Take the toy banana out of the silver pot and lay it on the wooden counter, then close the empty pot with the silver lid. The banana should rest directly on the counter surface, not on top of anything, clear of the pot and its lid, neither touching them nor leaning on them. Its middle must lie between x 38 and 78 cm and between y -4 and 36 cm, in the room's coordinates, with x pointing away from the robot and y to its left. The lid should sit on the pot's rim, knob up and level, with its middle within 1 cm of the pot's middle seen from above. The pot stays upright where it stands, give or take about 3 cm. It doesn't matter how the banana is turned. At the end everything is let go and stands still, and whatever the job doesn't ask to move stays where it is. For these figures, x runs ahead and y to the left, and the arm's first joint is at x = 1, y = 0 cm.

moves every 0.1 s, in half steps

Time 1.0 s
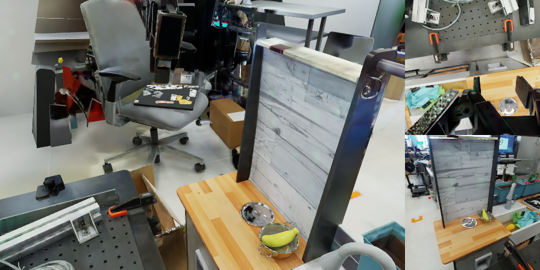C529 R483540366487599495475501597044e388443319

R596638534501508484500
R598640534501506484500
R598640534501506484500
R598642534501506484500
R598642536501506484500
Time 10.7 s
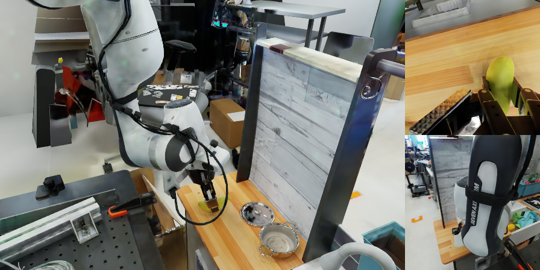C529 R508656421526596502484502599024e445501388

R506506508
R506504506
R504506504
R504506504
R502506502
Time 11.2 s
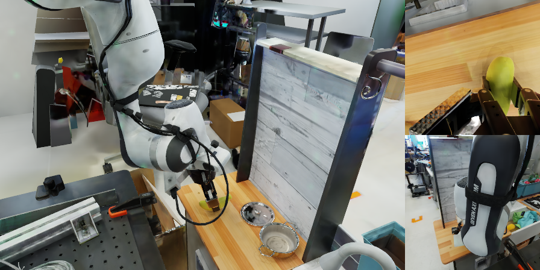C529 R509657421527596503484501599024e446501388

R500506502
R498504504
R496502504
R498500504
hold
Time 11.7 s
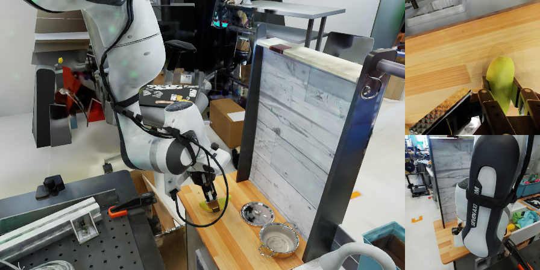C529 R509657422527596504485500599024e446502388

hold
hold
hold
R498496498500498500528
R498496500500498500528
R494478498500498500528
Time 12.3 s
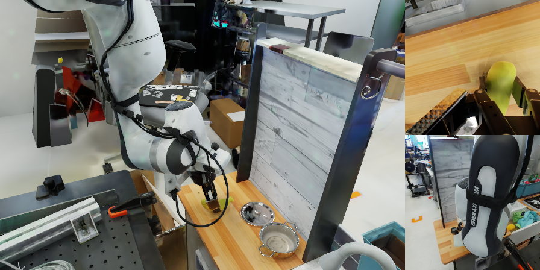C529 R509657422527596505485500599036e446502387

R488462497498498500520
R480434495498502500511
R472412491
R497400480496514504486
R527398471496524506486
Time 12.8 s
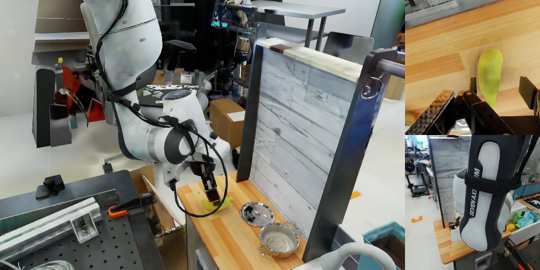C529 R510649424528596506487498599048e445496386

R568424461494530510486
R596452458494534510494
R614476463497536512500
R621494473499536512500
R597504486498528510500
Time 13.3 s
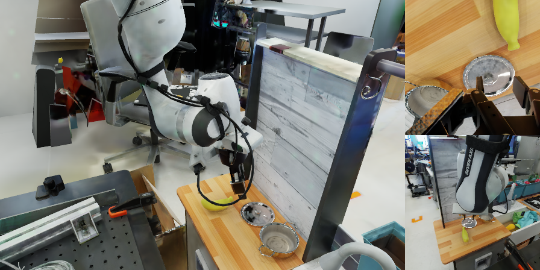C529 R529640416524597499508499600038e452491378

R574512497498520508500
R536518504498512506500
R510518510498506506500
R496514510498504506500
R492508508498502506500
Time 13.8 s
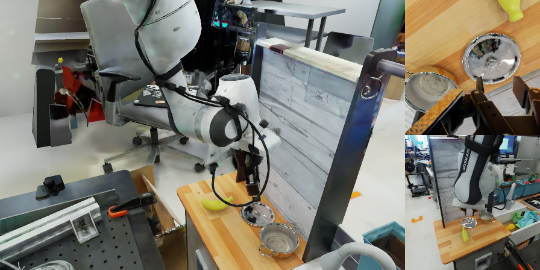C529 R537641416522597498514499599038e456495376

R494504504
R494502502
R496502500
hold
hold
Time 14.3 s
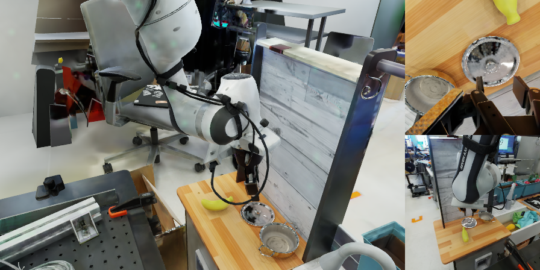C529 R537641417520598497516500599038e456496377

hold
hold
hold
hold
hold
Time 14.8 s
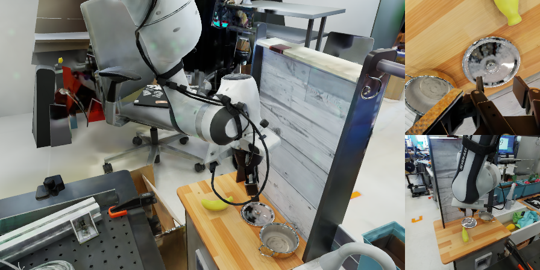C529 R536642416520598497515500599038e456496377

R506528500
R512558499
R516582499
R518586501
R522578503
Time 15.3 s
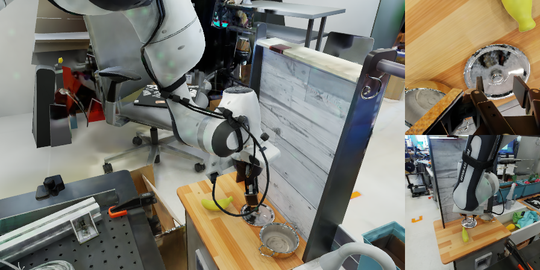C529 R537650415519598496515501599038e458503377

R522556507
R520536509
R516518509
R512508509
R510502508
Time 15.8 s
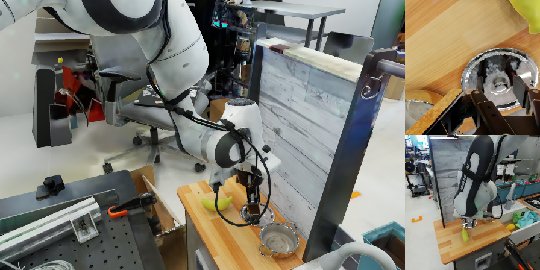C529 R539658416519598496515502599038e460510378

R508500506
R506500504502500496462
R506502504502500498462
R504502504502500498464
R504502502502500498474
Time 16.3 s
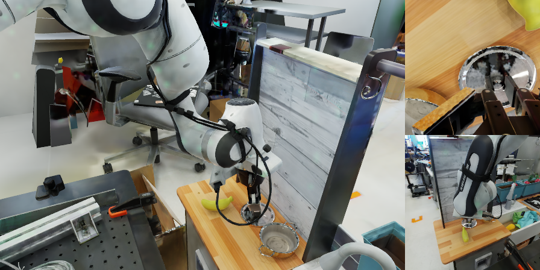C529 R539657416519598496515501599018e460511378

R502502500502500498483
R502502500502500498483
R500502498500500500483
R498502498
R498502498
R498502498
R498502498
R498486498
R498470498
R496428492
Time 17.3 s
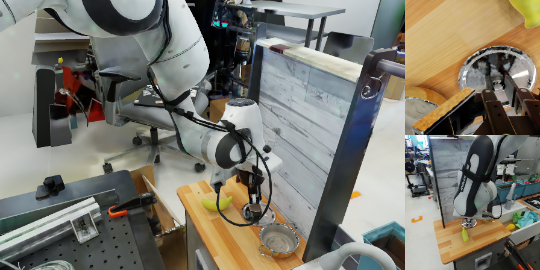C529 R540657416520598497515500599017e460511378

R495386486
R493390486
R487410483
R481442481
R477466479494500504490
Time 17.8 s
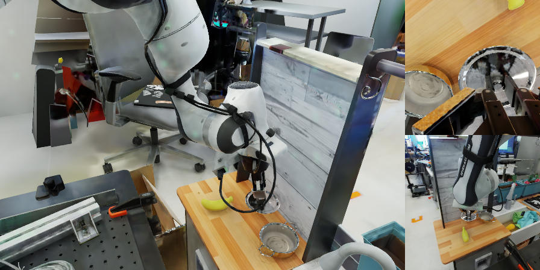C529 R542646417522598499515498599017e459502376

R479476483494500504490
R483476485
R488474491
R492478494
R496484496
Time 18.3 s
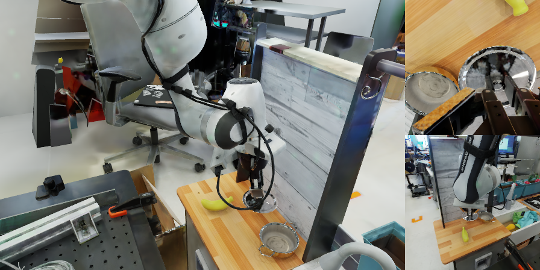C529 R539643415520598497515500599017e458498376

R498494498
hold
R504506498
R504506500
R506506502
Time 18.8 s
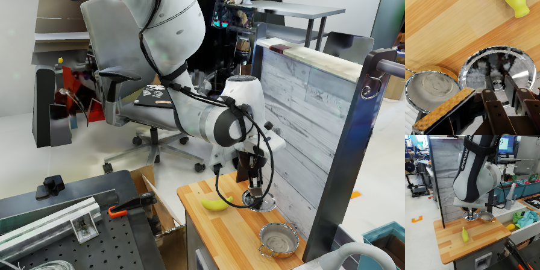C529 R539642414520598496515501599017e458497376

R506506504
R504506504
R506506504
R506506504
R506506504
R513504481
R520500459
R531496427
R536492404
R535490390
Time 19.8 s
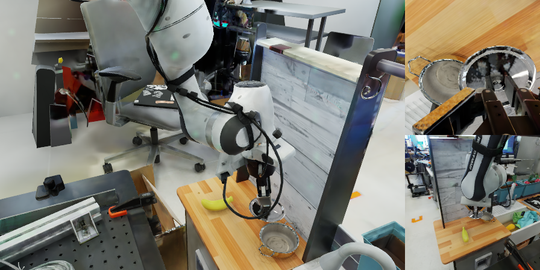C529 R543643407520598495516502599017e460497373

R529486389
R518502411
R507518436506496500490
R495526468506496500490
R490534490506496500490
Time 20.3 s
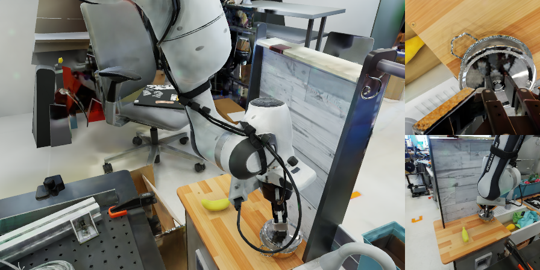C529 R549646388520598494517502599017e466498365

R490530504506496500490
R492524510
R498514510
R504506508
R506500508
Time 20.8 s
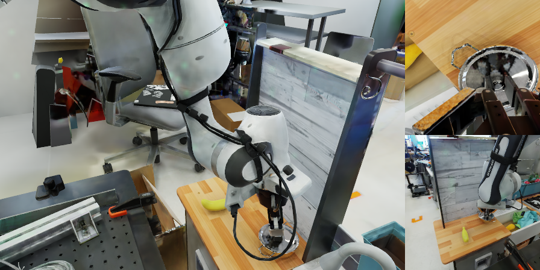C529 R547650388520598495516502599017e467500365

R506500508
R504502506
R504502504
hold
hold
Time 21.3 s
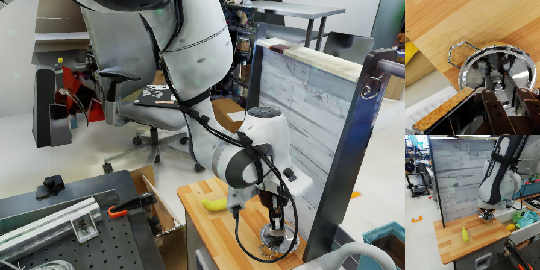C529 R548650388520598497515500599017e468500364

hold
hold
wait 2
R498498500498502500540
R498496500498502500540
R494482500498502500540
